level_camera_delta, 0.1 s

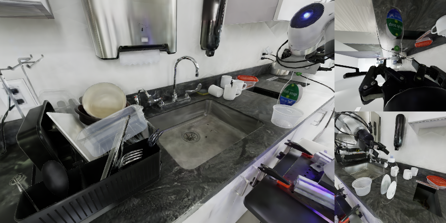R 644 124 676, 68 49 55, -62 -2 79, 84. Camera 393, -1 49 87, 100 2 0

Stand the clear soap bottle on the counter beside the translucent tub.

R501506490497502500499
